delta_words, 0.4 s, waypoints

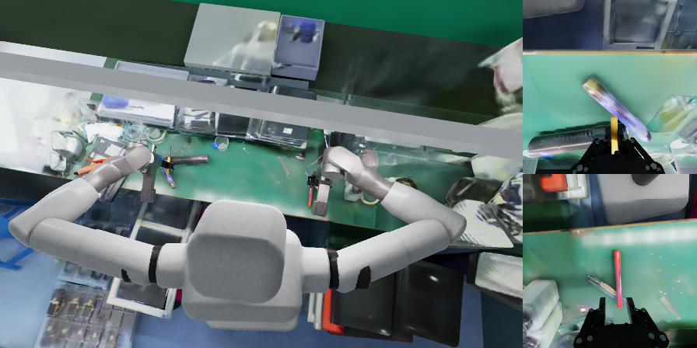R 213 1056 296, 0 100 1, -97 0 24, 32. L -374 1102 390, 3 98 22, -99 0 13, 9. Camera 1139, 0 95 31, 100 0 0

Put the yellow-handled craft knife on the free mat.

R right 0 close 1 L up 13 away 1 tipaway 0 close 9
